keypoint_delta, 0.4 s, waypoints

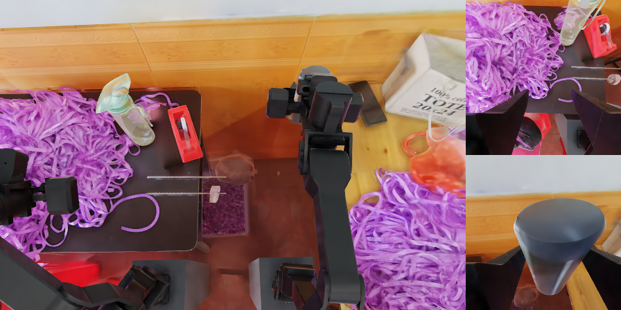R 162 559 378, 7 40 91, 100 0 -8, 62. L -368 556 146, -1 90 44, 100 -1 5, 56. Camera 815, -1 93 36, 100 1 0

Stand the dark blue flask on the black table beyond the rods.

R391507508452500471397500513 L500500500504500500496500500
